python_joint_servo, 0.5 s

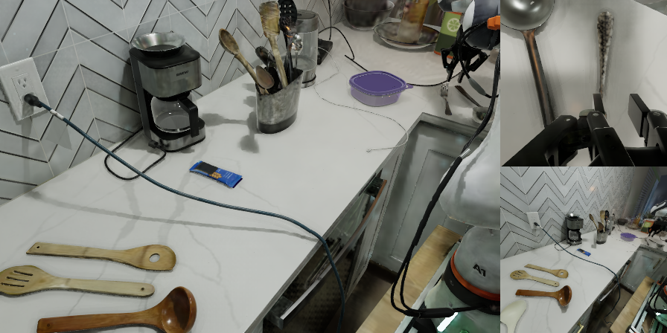R joints -58 35 -8 -74 7 109 -7, 329 -644 95, 1 0 -100, 86 50 1, 29. Camera 2 641 614, 55 -57 -61, -72 -70 1
arm.servo_j([-1.004, 0.608, -0.144, -1.299, 0.119, 1.896, -0.130])
arm.gripper.move(0.029)

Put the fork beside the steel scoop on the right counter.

arm.servo_j([-0.994, 0.537, -0.152, -1.344, 0.102, 1.859, -0.122])
arm.gripper.move(0.028)
